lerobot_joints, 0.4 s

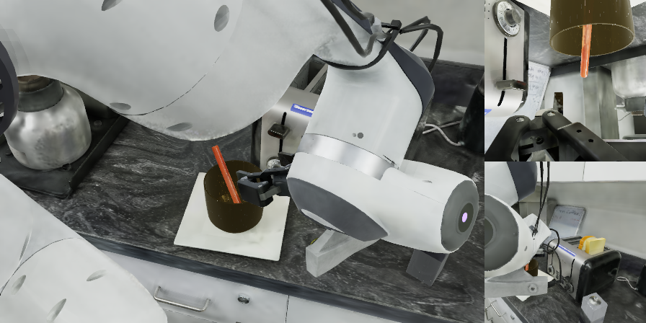R joints -23 -20 -34 -158 51 110 -135, 328 -130 183, 55 67 -50, -77 64 2, 73. Camera -210 -244 700, 71 19 -68, 26 -96 0
{"j1.pos": -22.7, "j2.pos": -20.4, "j3.pos": -34.4, "j4.pos": -158.3, "j5.pos": 51.1, "j6.pos": 110.0, "j7.pos": -135.4, "grip.pos": 83}

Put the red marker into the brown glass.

{"j1.pos": -23.4, "j2.pos": -21.9, "j3.pos": -34.4, "j4.pos": -159.1, "j5.pos": 49.7, "j6.pos": 110.8, "j7.pos": -135.7, "grip.pos": 100}
